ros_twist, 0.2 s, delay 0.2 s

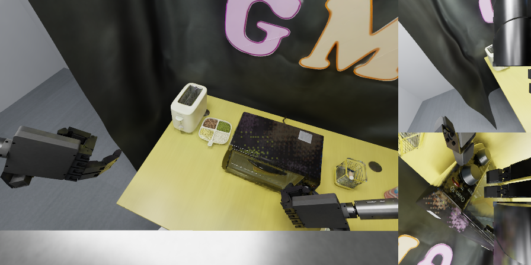R 272 -395 139, 87 -29 -40, -34 -94 -6, 48, tips -107 -45 147, -126 -95 148, -104 -114 149, -51 -80 41, -34 -101 42. L 355 401 364, 90 29 -33, 29 -96 -4, 163, tips -105 6 160, -199 182 118, -177 207 118, -47 84 40, -29 104 40. Base. Camera 36 0 850, 59 0 -81, 0 -100 0

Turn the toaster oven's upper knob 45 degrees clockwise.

right_twist: {linear: {x: -0.056, y: 0.026, z: -0.012}, angular: {x: -0.11, y: 0.05, z: -0.03}}
right_gripper: {position: 0.047}
right_thumb: {thumb_x: 0.000, thumb_y: 0.000, thumb_z: 0.000}
right_index: {index_x: 0.000, index_y: 0.000, index_z: 0.000}
right_middle: {middle_x: 0.000, middle_y: 0.000, middle_z: 0.000}
right_ring: {ring_x: 0.000, ring_y: 0.000, ring_z: 0.000}
right_little: {little_x: 0.000, little_y: 0.000, little_z: 0.000}
left_twist: {linear: {x: 0.000, y: 0.000, z: 0.000}, angular: {x: 0.00, y: 0.00, z: 0.00}}
left_gripper: {position: 0.162}
left_thumb: {thumb_x: 0.000, thumb_y: 0.000, thumb_z: 0.000}
left_index: {index_x: 0.000, index_y: 0.000, index_z: 0.000}
left_middle: {middle_x: 0.000, middle_y: 0.000, middle_z: 0.000}
left_ring: {ring_x: 0.000, ring_y: 0.000, ring_z: 0.000}
left_little: {little_x: 0.000, little_y: 0.000, little_z: 0.000}
cmd_vel: {linear: {x: 0.000, y: 0.000}, angular: {z: 0.00}}
